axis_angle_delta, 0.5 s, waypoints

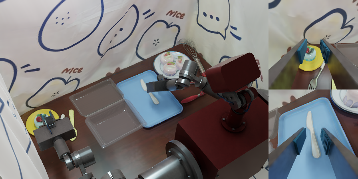R 513 -103 59, 64 -2 -77, -27 -94 -20, 32. L 574 401 131, 96 -7 -25, -7 -100 0, 30. Camera -305 516 1274, 54 -34 -77, -53 -85 0

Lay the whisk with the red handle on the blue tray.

right position: 0.5 -3.0 3.9; rotation: 0.10 -0.50 -0.86 1.0; gripper: 4.9
left position: 0.0 0.0 0.0; gripper: 3.0
